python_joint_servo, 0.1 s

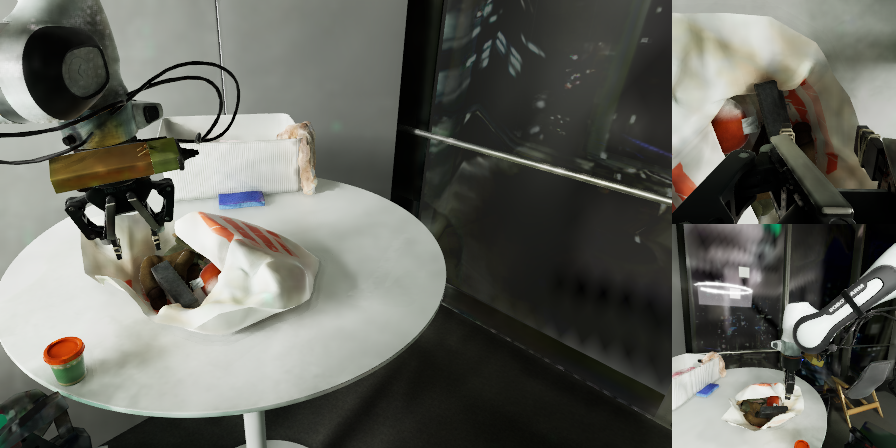R joints 13 -24 7 -155 0 136 -29, 383 130 169, 10 -2 -99, -75 65 -9, 50. Camera -34 -367 516, 82 35 -46, 41 -91 3
arm.servo_j([0.233, -0.417, 0.125, -2.698, -0.006, 2.380, -0.506])
arm.gripper.move(0.050)

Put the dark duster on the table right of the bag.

arm.servo_j([0.244, -0.329, 0.093, -2.655, -0.069, 2.451, -0.703])
